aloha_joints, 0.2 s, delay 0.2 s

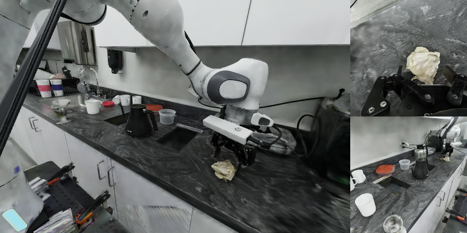R joints -34 30 -13 -101 8 129 -28, 454 -469 49, -3 1 -100, 40 92 0, 88. Camera 12 -497 362, 81 47 -34, 52 -85 7
[-0.592, 0.524, -0.229, -1.764, 0.136, 2.245, -0.494, 0.99]

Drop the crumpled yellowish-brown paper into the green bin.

[-0.599, 0.547, -0.217, -1.801, 0.158, 2.333, -0.520, 1.00]
